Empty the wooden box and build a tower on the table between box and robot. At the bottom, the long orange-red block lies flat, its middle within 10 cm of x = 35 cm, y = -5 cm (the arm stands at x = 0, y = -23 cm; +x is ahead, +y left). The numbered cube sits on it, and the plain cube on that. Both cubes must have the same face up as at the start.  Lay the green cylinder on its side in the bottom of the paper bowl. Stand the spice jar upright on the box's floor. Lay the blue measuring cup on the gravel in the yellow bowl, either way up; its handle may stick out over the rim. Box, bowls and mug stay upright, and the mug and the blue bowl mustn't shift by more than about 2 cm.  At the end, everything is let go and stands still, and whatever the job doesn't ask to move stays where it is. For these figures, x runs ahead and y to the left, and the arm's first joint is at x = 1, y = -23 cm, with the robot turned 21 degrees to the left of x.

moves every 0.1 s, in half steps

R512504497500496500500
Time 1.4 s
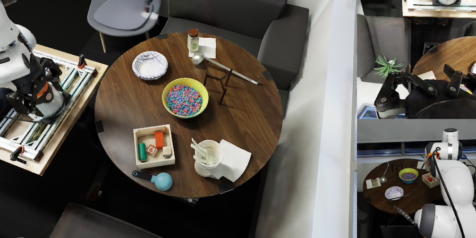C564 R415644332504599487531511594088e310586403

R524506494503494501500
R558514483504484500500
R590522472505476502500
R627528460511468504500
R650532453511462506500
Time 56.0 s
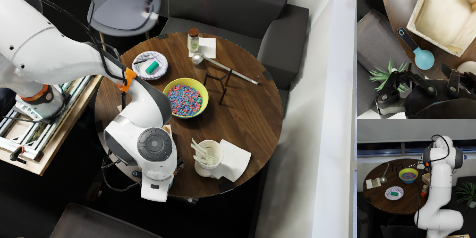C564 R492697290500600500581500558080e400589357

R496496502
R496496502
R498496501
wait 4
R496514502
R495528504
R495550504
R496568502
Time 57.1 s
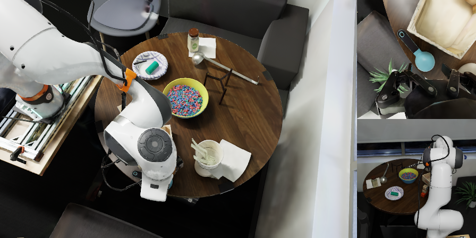C564 R491698291499600501581500558080e401589357

R501568497
R505562496
R507548495
R507536495
R507528495
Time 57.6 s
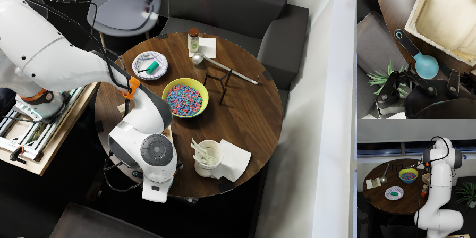C564 R491706291498600502581501558080e403591355

R505526496
R505522496498500496460
R505520496498500496460
R505520496498500496460
R505518496498500496460
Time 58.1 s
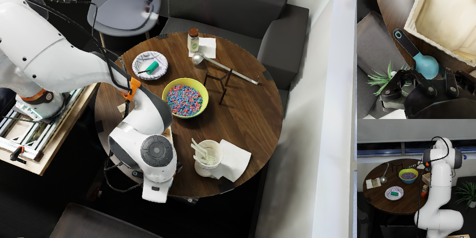C564 R491706291498600502582500558059e403591355

R505518496498500496460
R503518497498500496460
R501520497499500498460
R501520497
R499520498
R499520498
R499520498
R499506498
R499494498
R498486496
R498478496
R498478496
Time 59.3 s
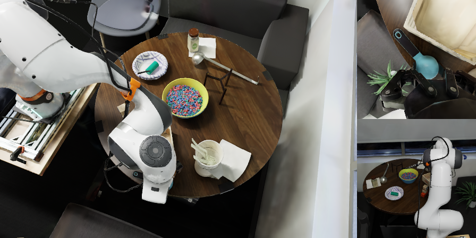C564 R491706291500600501582500557059e403591355

R499478498
R499480498
R499484498
R498486501
R496492502
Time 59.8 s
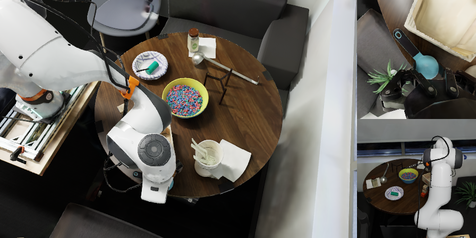C564 R492704290501600501582499557059e402591356

R496496500
hold
hold
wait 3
R500488496
R500472496
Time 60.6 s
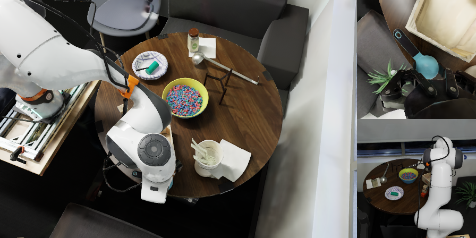C564 R491703290500600502582499558059e401590356

R500432496
R498396496
R494378531499496503490
R487376565498494505490
R486414613498490510490
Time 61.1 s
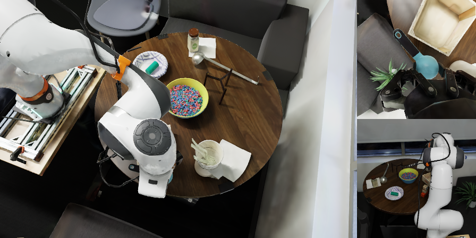C564 R491684294499600503580499560059e397586359

R487452652498488512490
R497486674497488514490
R506504680497490514490
R525508672496490515490
R543506660496490515490
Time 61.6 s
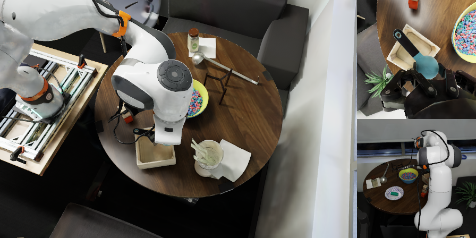C564 R495679326491599504573504568059e394581368

R562502648496490515490
R579500638496490515490
R593508625495492513490
R604518619495492513490
R594548597494496511490
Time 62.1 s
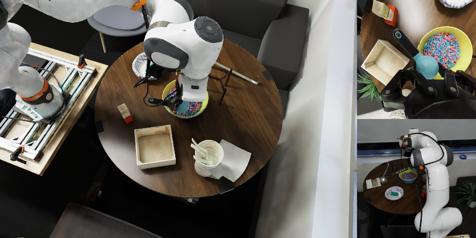C564 R507678354482598504566509575059e402585373

R583572575493498509490
R560584542494502507490
R540584517493504505490
R528566503494504502490
R525548498493504499490
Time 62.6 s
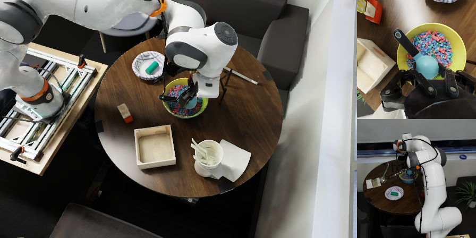C564 R513690362477597504563512576059e412593374

R523530499494504496490
R523518497493504494490
R521514498494504496490
R519512498494504496490
R518516501494504496490
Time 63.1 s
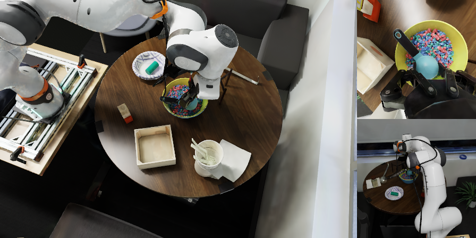C564 R514691362478597503563512576059e413594374

R515520504494504496490
R514518507495504498516
R511516506495504498516
R511514506495504498516
R511512504495502498510
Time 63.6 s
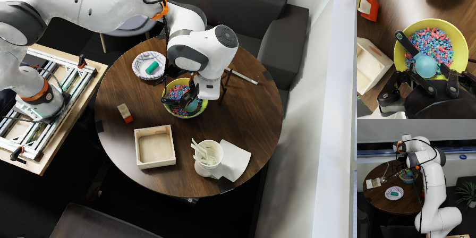C564 R514692362478597503564512576074e413595374

R511512504495502498500
R511512504495502498500
R509512505
R506508504
R504504500
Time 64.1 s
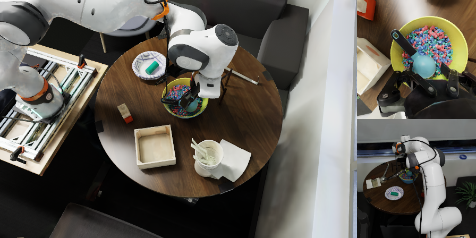C564 R515694363479598501565513575075e414595375

hold
hold
hold
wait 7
R497486499
R497470499
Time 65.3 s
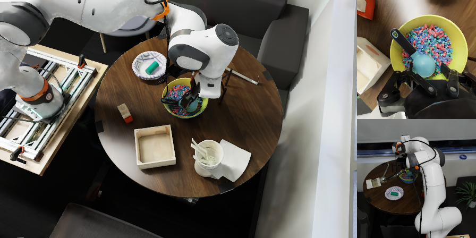C564 R516693363479598501565513575075e414595375

R497428503
R494390507
R493362540502500499500
R493348570
R493378621501500493500
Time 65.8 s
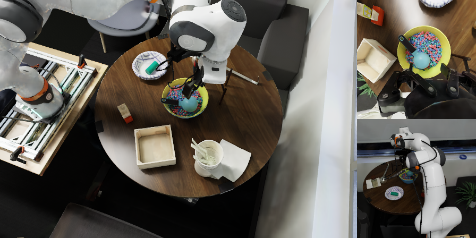C564 R517675366480598501565513575075e412593377

R494414657500500491500
R493456680502500488500
R489482686502500488500
R487498682501500487500
R488504678503500486500
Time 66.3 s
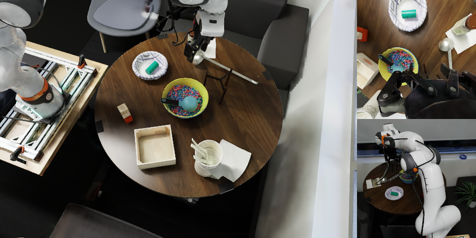C564 R520666399488599500566507575075e408590385

R486502674502500484500
R486500669500502485500
R486502659500502485500
R487506647498502486500
R490520618500500489500
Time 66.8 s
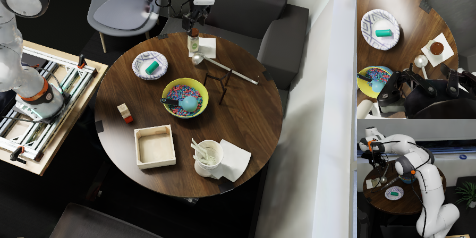C564 R520666431497600501566501575075e407590394

R493532595499500494500
R497540558
R498540531
R499528513
R499516507
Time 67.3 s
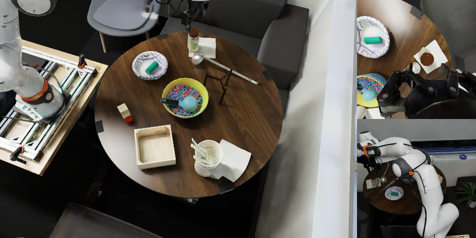C564 R520672441498600501566500575075e409592397

R496506506
R495502504
R493500505
R493500505
R498504510
R500508515
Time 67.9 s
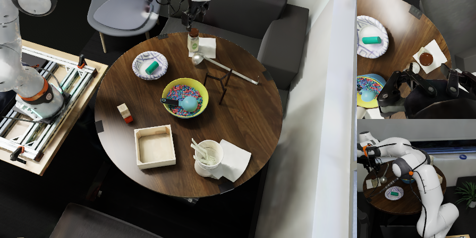C564 R520672441499600501566500575075e409592397

R499508513
R500506511
R501506506
R502504504
R501504502
R501504502
R501502502
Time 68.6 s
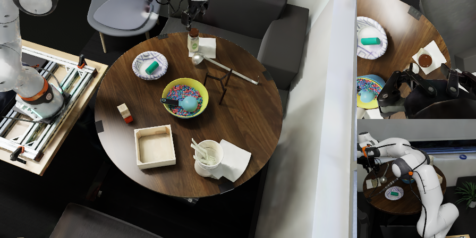C564 R520673443499600501566500575075e409592398

hold
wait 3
R497512499
R495524498
R495542498
R492554497
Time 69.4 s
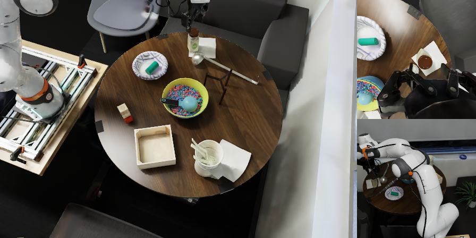C564 R520677443499600501566500575075e409592398

R494550496
R493544494
R495524493500500500460
R497510493500500500460
R497502493500500500460
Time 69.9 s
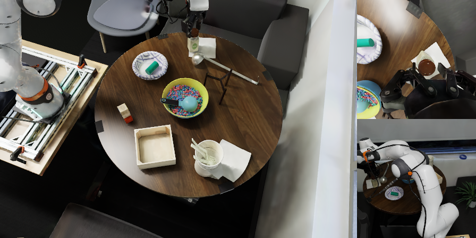C564 R520683444499600501566500575057e410593398

R497498493499500498460
R497498493500500500460
R497498493500502500460
R497498493500502500460
R497498493500500500460
